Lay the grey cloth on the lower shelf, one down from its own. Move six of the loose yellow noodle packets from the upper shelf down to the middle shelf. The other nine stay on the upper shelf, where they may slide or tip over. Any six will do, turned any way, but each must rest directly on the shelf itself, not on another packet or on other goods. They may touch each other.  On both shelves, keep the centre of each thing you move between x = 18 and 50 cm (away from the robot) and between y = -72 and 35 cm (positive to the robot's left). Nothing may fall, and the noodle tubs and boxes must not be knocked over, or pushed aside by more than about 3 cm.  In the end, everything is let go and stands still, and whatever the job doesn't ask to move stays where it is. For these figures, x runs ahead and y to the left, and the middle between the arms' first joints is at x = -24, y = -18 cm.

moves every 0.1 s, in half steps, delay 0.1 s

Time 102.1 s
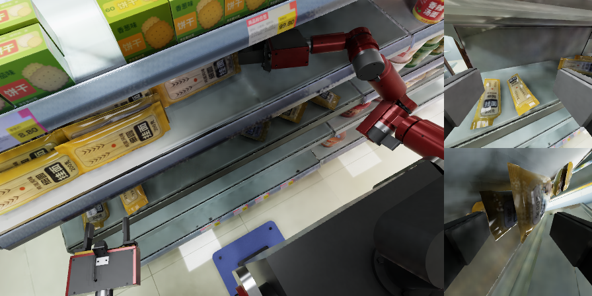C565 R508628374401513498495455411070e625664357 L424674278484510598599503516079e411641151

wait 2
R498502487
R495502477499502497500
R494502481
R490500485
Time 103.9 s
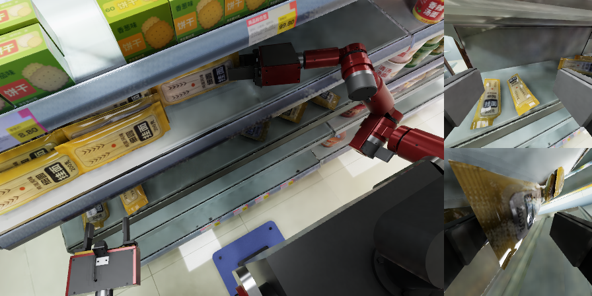C565 R500628362401515499494455411070e615668350 L424674278484510598599503516079e411641151

R482500483
R494500481500500500482
R507500479500500500482
R511500479500500500476
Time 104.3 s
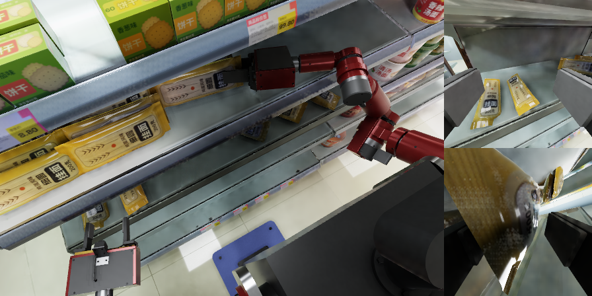C565 R499628358401515500494455411053e613669348 L424674278484510598599503516079e411641151

R511500479500498500481
R511500479499498502476e496514482
R512500482499500502480e495516479
R511500479500500500470
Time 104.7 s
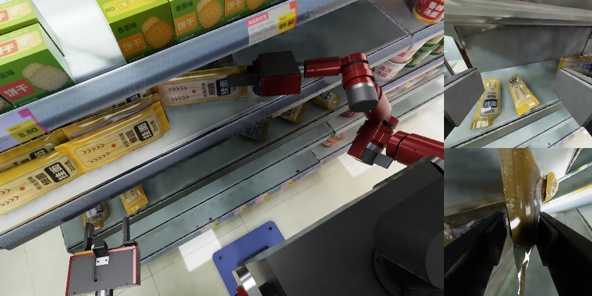C565 R502628354401514499495455411030e613671346 L424674278484510598599503516079e411641151

R511500479498500499470
R510500478498500499470
R511500479
R511498479
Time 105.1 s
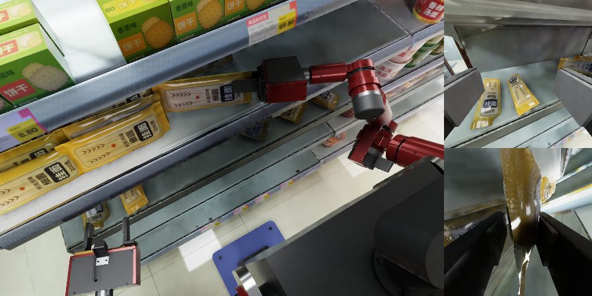C565 R504628350401515499494455411030e613673343 L424674278484510598599503516079e411641151

R511500479
R511500479
R511500481
R511500481
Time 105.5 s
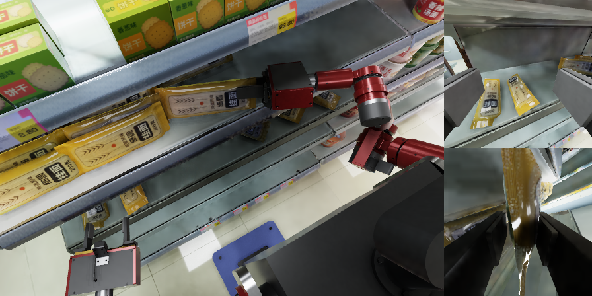C565 R507628345401515499494455411030e613674342 L424674278484510598599503516079e411641151

R511500479
R507500488
R502500496e497506489
R514488499e497502496
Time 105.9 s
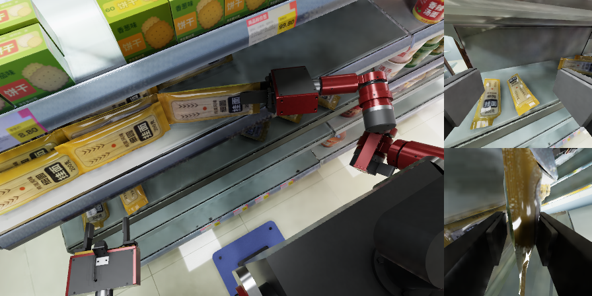C565 R509628343401515499494455411029e613675341 L424674278484510598599503516079e411641151

R529476497
R533472498
R532472499
R529468480501488503490
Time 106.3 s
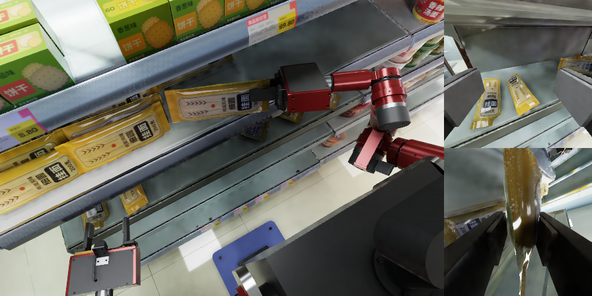C565 R515623342401515499494455411029e613673343 L424674278484510598599503516079e411641151

R526466460501474503490
R525466459500472500490
R524464461500472500490
R525464459502472501490e482476516
